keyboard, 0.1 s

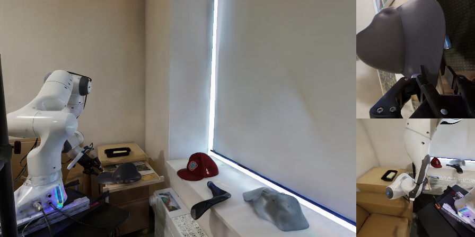R -530 528 1153, 76 65 -1, -65 76 -5, 40. Camera 521, 0 12 99, 100 -2 0

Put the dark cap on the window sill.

> d3 x1
